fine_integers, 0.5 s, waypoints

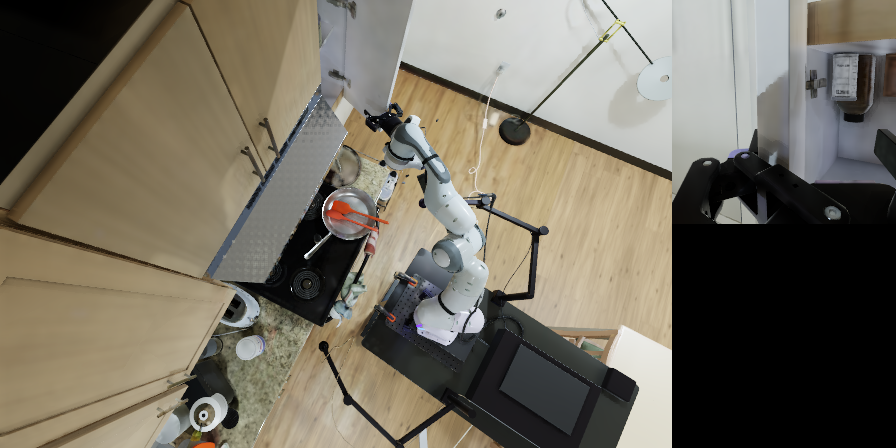R 709 -532 737, 91 -38 -17, 39 92 2, 89. Camera 377 250 1961, 14 -22 -97, -83 -55 0
70945,-53166,73652,3659,17114,-2754,8860

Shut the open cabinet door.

73887,-44465,69713,2817,17240,-2410,8842
